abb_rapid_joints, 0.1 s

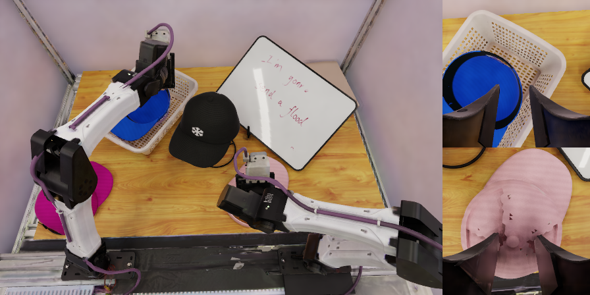R joints 67 69 40 -43 44 57, 181 -148 99, 73 -8 -67, -2 -99 10, 45. L joints -25 115 103 -23 -23 -9, 532 130 214, 85 4 -53, 0 -100 -9, 37. Camera -84 -48 847, 49 0 -87, -3 -100 -1
T_ROB_R: MoveAbsJ [66.6,68.7,40.0,-43.2,44.4,57.3], vmax, fine, tool0;
T_ROB_R: g_MoveTo 45.4;
T_ROB_L: MoveAbsJ [-24.6,114.9,102.9,-22.5,-23.4,-9.2], vmax, fine, tool0;
T_ROB_L: g_MoveTo 37.0;

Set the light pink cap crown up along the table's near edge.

T_ROB_R: MoveAbsJ [66.5,67.2,44.7,-47.4,44.0,57.1], vmax, fine, tool0;
T_ROB_R: g_MoveTo 66.3;
T_ROB_L: MoveAbsJ [-26.2,126.1,116.3,-36.6,-31.9,-21.2], vmax, fine, tool0;
T_ROB_L: g_MoveTo 35.6;
